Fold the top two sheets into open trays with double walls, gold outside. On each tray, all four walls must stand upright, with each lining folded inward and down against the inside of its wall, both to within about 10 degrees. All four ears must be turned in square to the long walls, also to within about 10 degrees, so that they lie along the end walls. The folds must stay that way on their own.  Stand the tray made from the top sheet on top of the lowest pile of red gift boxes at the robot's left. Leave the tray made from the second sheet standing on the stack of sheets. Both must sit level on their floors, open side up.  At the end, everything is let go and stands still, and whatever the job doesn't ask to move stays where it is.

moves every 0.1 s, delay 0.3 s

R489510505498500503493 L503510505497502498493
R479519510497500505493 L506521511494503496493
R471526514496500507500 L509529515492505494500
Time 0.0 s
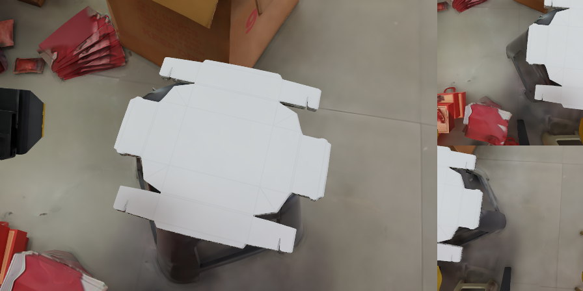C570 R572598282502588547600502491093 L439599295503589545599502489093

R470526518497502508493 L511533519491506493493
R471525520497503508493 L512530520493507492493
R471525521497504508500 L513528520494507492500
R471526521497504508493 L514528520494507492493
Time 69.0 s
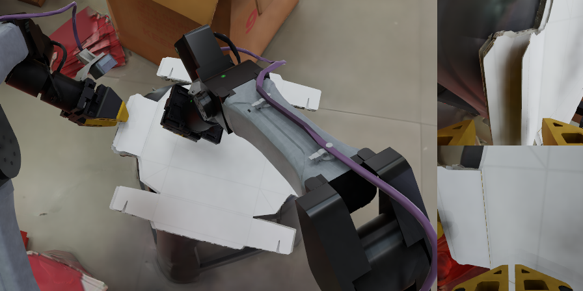C570 R480667319450586511583552479000 L454673325575563482561422484041

R501498500 L507484495495500495500
R501498500 L506486495495500496500
R501498500 L505490494495500497500
R501498500 L503494494495500498500
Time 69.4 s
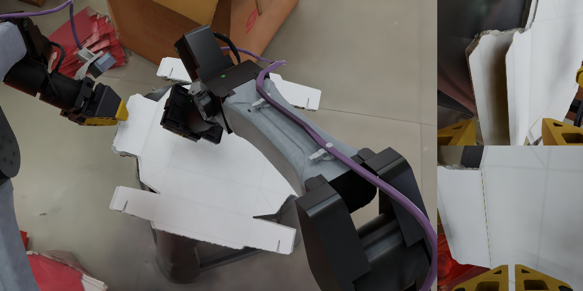C570 R480667319450586511583552479000 L455671326577561482558421483041

L502497495496500499500
L501499497
hold
hold
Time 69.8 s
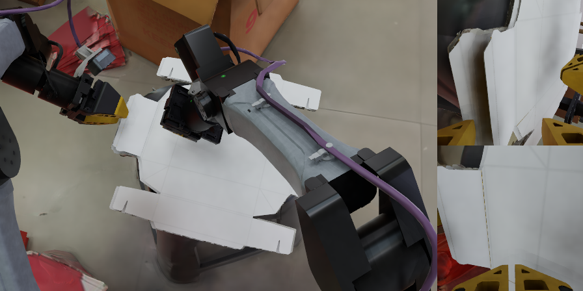C570 R480667319450586511583552479000 L456668325579558480556419486041

hold
hold
hold
hold
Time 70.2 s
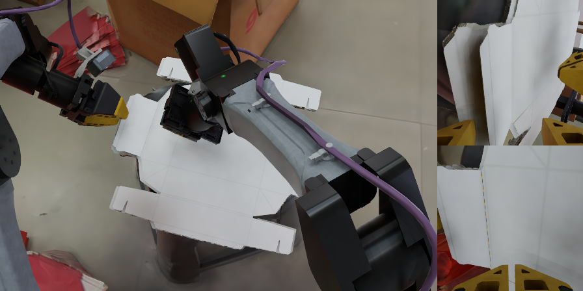C570 R480667319450586511583552479000 L456668324579558479556418487041

hold
R497507500
R493514500
R493515500
R493520500
R496526500
R498527500
R500532498 L501501500
R501536496497501498500 L503501500
R502537495497501497500 L503501500
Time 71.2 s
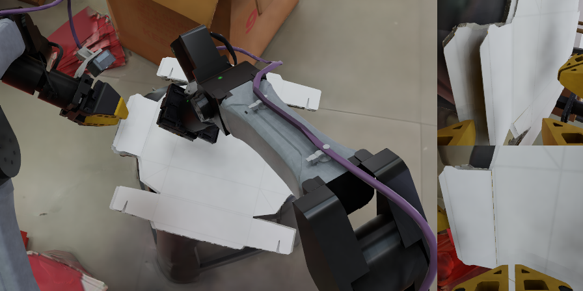C570 R478666320448584513582554480000 L456668324579558479556418487041

R502536495497501497500 L505501499
R501534495497500497500 L508500499
R501531496498500497500 L510500498
R502530495497500497500 L512497499
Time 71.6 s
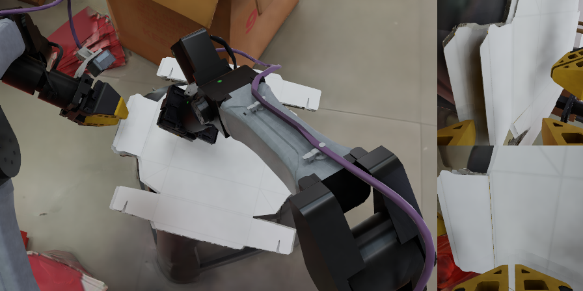C570 R478669320448584513582554480000 L456668324579558479556418488041

R502528495498500497500 L509495501
R502528494497500497500 L506493503504499500500
R502528494497500497500 L504491505504499500500
R502528494497500497500 L503490505504499500500
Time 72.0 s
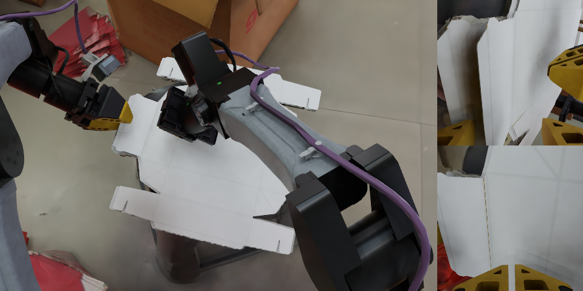C570 R477670320448584514582554480000 L458670322579557477556418490041

R503524494497500497500 L503490505505499500500
R502515496 L503490505505499500500
R502508499 L503490505505499500500
R502508498 L502490504504500500500
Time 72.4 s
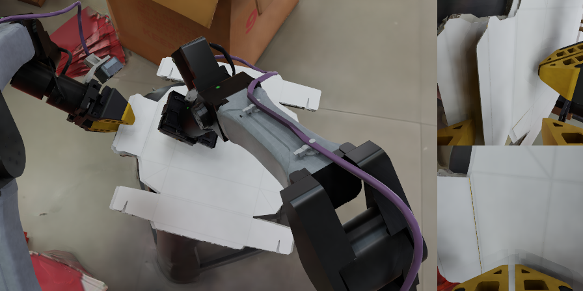C570 R478675319449585512582553479000 L458670322579557477556418491041

R502508498 L502492503503500500500
R502507497 L500496501
R502507497
R502507497
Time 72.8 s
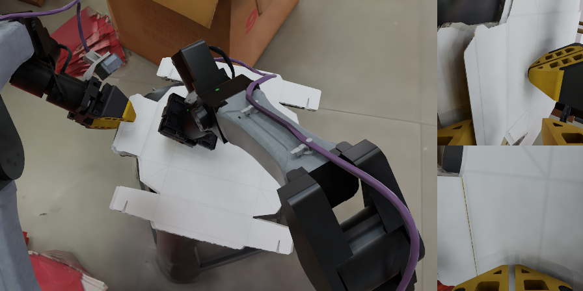C570 R477675319448585512582553480000 L459668323579558479557418488041

R502507497
R502507497 L502500500500500500495
R502507497 L505500499500500500495
R502507497 L506500499500500501486
R502507497 L508500498500500502489
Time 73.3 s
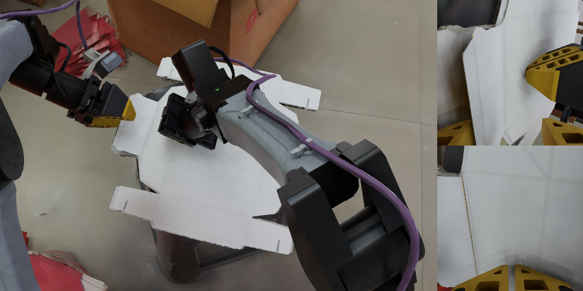C570 R477675319448585512582553480000 L459668323579558479557419487039

R502507497 L507502499502500508482
R502507497 L506505499503500515488
R502507497 L504507500504500521488
R502507497 L502509501505500524494
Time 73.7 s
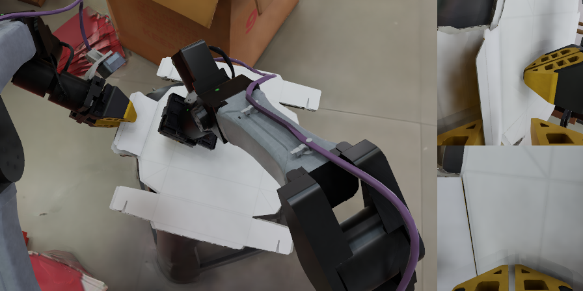C570 R477675319448585512582553480000 L461668323578559480558419487020

R507496496 L500509502505500527500
R512485495 L498510503504499528500
R527485492498500495500 L497510503504499527500
R541485488497500492500 L496511504503498525500
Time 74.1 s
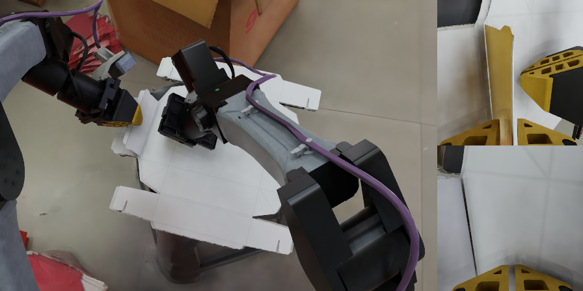C570 R477675319448585512582553480000 L465667321566573483571432482007

R550484486497500489500 L495511504503498523500
R558483486496500486500 L493510505504498523500
R562482487496500485500 L492508505505498523500
R562481486497500484500 L491507505505498523500
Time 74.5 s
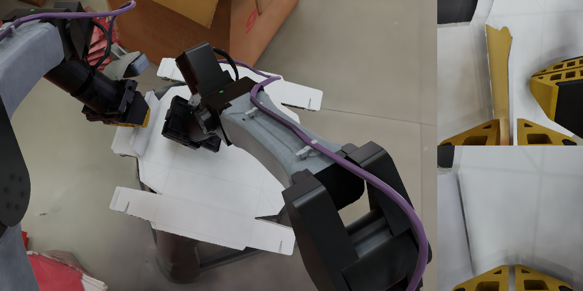C570 R482674317450586511584551480000 L467667321549586485583449479007

R562480485497499484500 L491507506506498523500
R561479485498499484500 L491507507506498523500
R559478486498498485500 L491507507506498523500
R559477486498498486500 L492506507506498523500
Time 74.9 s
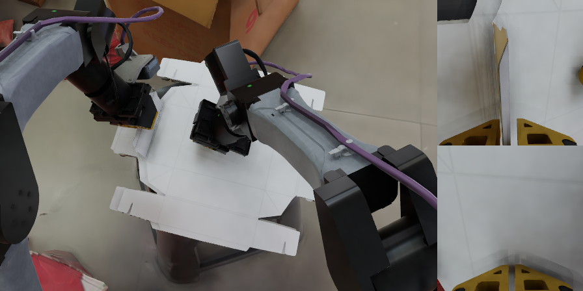C570 R497674314461592508589539476000 L469667320534593488591464477007

R558476486498498486500 L492506507506498523500
R557475486498498486500 L492505507507498522500
R556474486499498486500 L491504507507498523500
R555473486499498487500 L491504508508498523500
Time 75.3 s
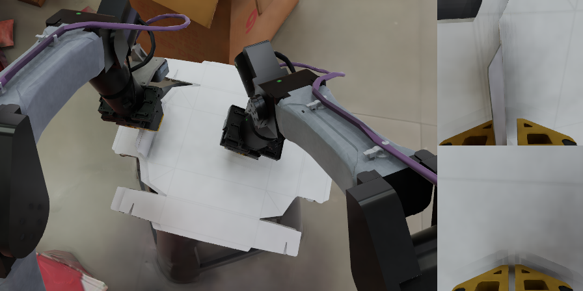C570 R512674311474596504593527475000 L470668319517598491595481475007

R551472487500498488500 L491503508507498522500
R539472490500497491500 L490503509507497518500
R534473491500497492500 L489502510506497516500
R530474491500497493500 L488503510506497515500
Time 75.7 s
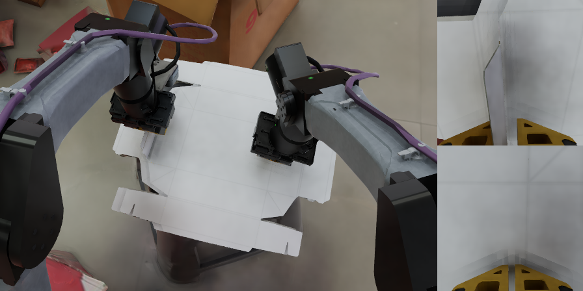C570 R527674308486599501596514474000 L472669319501600495597498474007

R529474491500498493500 L488503510506498515500
R528474491501499494500 L489503509505498514500
R524474492501499495500 L489503509505499513500
R521474492501499496500 L489503509504499512500
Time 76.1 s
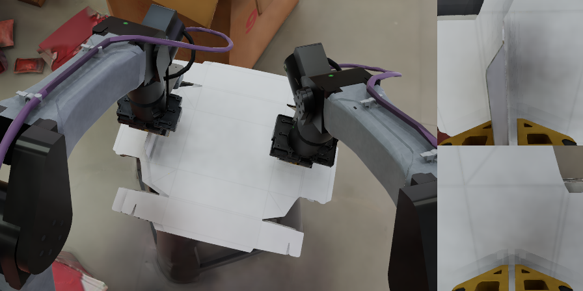C570 R534673306492600499597507475000 L472669319492600498597507475007

R519474494501499496500 L490504509504499512500
R519475493501499496500 L490504509504499511500
R519475493501499496500 L490504509503499511500
R518475493501499496500 L490504509503499511500
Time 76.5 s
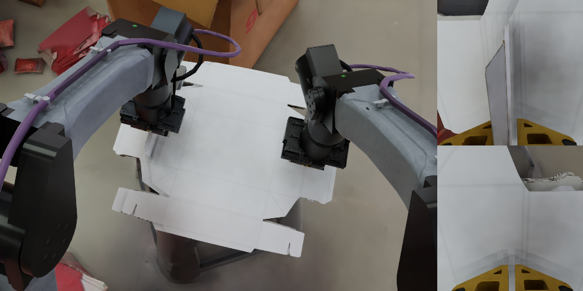C570 R538673305496600499597504475000 L472668319487599500596512475007

R515475494501499497500 L490505509503499510500
R512475494 L490505508502499509500
R511475494 L490505508502499508500
R510475494 L491505508502499507500
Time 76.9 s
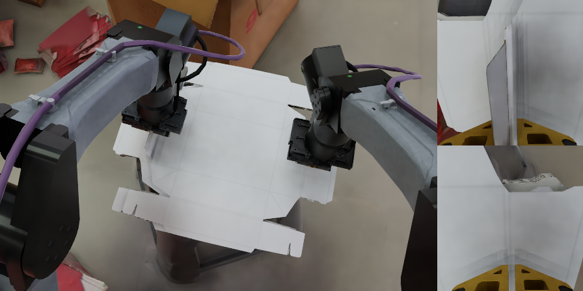C570 R541672305499600498597501476000 L472668319484599501596516475007

R510475494 L493506506501499506500
R509475495 L495506503500499505500
R508478495 L497504502500500503500
R505485496 L498503500
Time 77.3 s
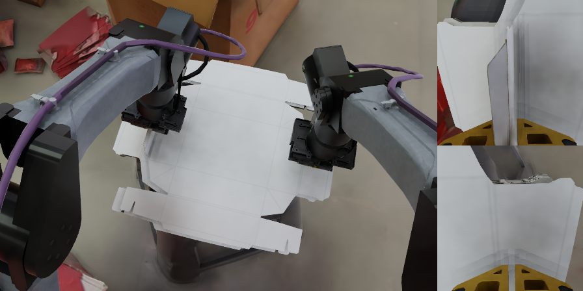C570 R541672304499600498597501476000 L470668320480598503595520476007

R502493498 L498502499
L499502499
L499502499
R499500503 L499502499
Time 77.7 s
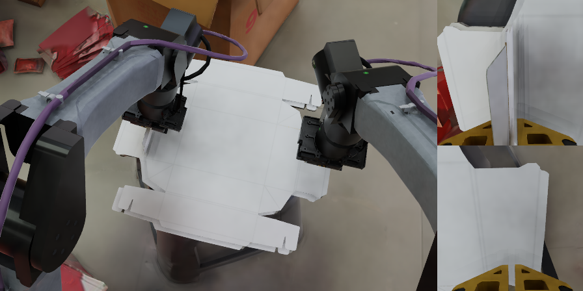C570 R544666303500600499597500476000 L470669321477597504594523477007

R499500504 L499502499
R499500504 L499502499
R499500504 L500502499
R499500503 L500502499
R499500503 L500502499
R499500503 L500502499
R499500502 L500502499
L500502499
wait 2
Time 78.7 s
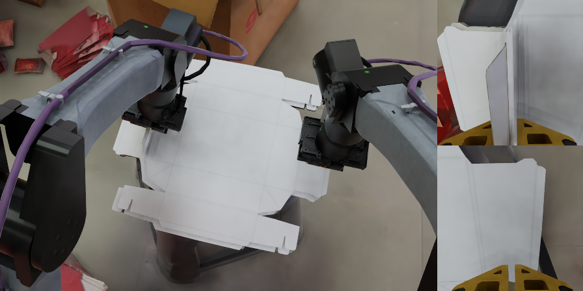C570 R544666303500600499597500477000 L470669321477597504594523477007

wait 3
L501501499499500500492
L501501499499500500492
hold
hold
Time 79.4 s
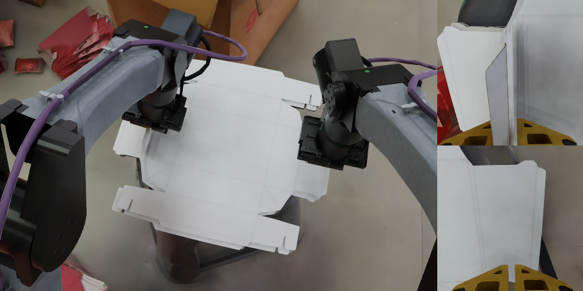C570 R544666303500600499597500477000 L470670321477597503594523476004

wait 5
R500502499 L500495500
R500503499 L500491500
R500503499 L499488500
R500504499 L498485500
